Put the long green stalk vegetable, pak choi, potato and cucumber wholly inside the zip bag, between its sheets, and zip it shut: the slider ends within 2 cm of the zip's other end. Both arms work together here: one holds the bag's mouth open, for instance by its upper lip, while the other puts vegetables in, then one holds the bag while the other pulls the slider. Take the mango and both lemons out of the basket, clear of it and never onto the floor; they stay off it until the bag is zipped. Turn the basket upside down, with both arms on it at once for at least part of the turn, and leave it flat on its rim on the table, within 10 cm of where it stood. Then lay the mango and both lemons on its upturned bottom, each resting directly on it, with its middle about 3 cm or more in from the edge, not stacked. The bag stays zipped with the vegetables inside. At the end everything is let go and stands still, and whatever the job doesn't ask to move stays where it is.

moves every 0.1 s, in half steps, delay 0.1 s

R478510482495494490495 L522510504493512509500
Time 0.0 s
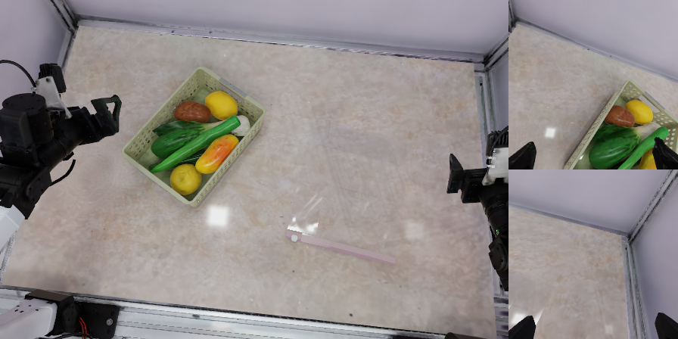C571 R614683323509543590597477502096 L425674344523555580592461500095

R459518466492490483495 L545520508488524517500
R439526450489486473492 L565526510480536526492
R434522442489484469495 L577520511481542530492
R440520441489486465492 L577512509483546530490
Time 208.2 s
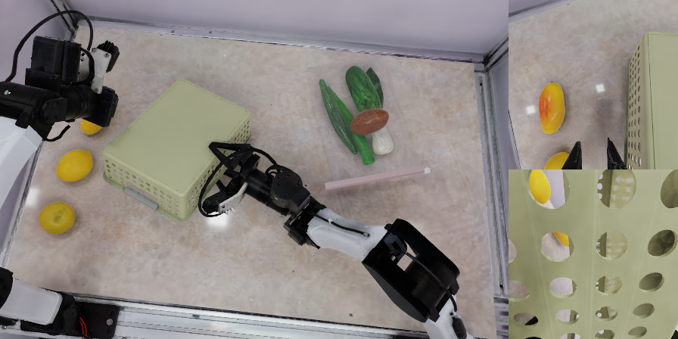C571 R478697326414502551512403523084 L429681351515586548592506461019

R495576509521502466500 L518522476467510513500
R495576507515500468500 L513522473469510513500
R497580506511500469500 L518516480471510513500
R496584504505500471500 L516518482475510510500
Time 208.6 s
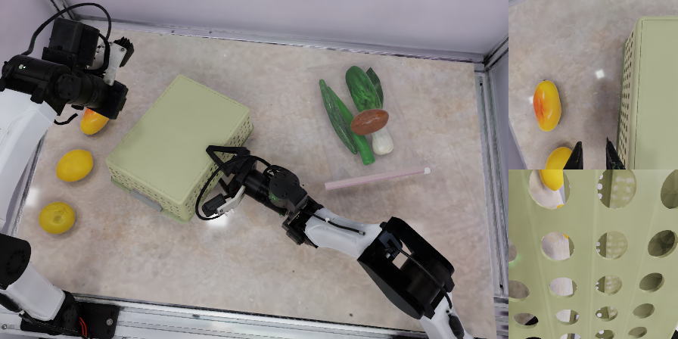C571 R477700326415503552502400509084 L432681352512592538590507456018

R496588504499502474500 L514520477475508510494
R498588504498502478500 L510516477475508508494
R498586504496502482500 L512512481475508508500
R498584502494500484500 L514514483475508508500
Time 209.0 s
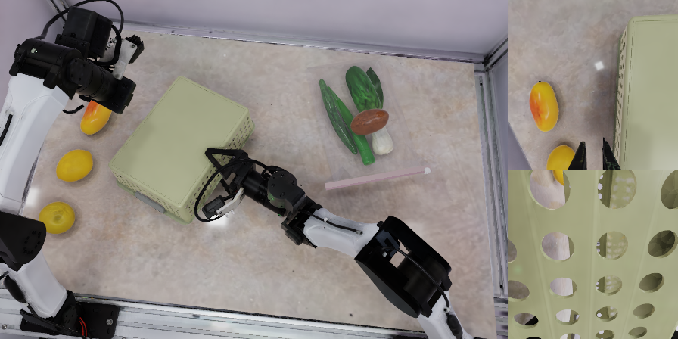C571 R477703327415506552496400505084 L434682354510595531588507453013

R498578502495500486500 L514518477475508510500
R498566502495500488500 L509518471477508508500
R498556502495500490500 L505514467481506508500
R498550502495500490500 L499512468484504506500
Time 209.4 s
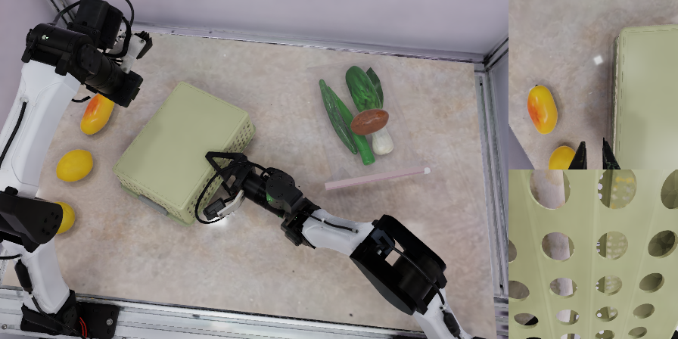C571 R477708327415509552493400505084 L437683356508596526586506450012

R498548502495500490500 L499510472488502503500
R498548502495500490500 L502510476490502503500
R498548502495500490500 L502510478490502503500
R498546502495500492500 L500508478490502503500
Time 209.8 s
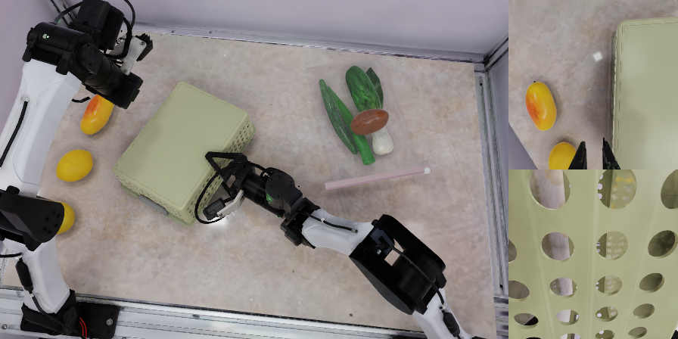C571 R477708327415509552492400505084 L436683354507597524586506449012

R500540500495500492500 L500508482492502503500
R500524500495500494500 L499506488
R502516500496500496500 L499504494
R502516500496500496500
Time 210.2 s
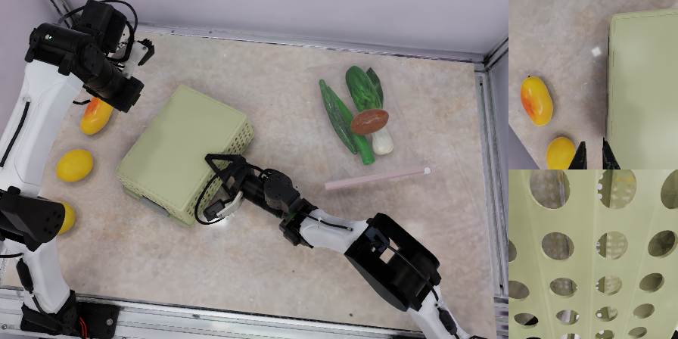C571 R477712327415511552490401505084 L436684352506598520586505448012

R502516500496502496500
R502516500496500496500
R502514500
R502514500
R502514498
R502514498
R502514498
R502514500
R502514498
R502514498 L513520493496500500500
R502514498 L529540483490500503500
R502514498 L542556474484498504500
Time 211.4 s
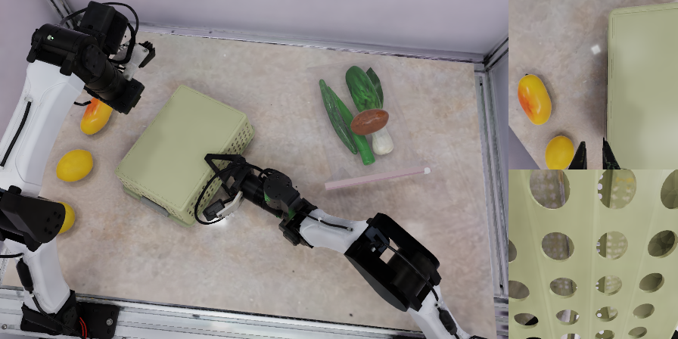C571 R477712327415511552490401505084 L437686351505598517585505448012

R502512498 L550556477482498504500
R502512500 L548562479482494504500
R502512500 L544574482480492504500
R502512500 L534576483480490506500
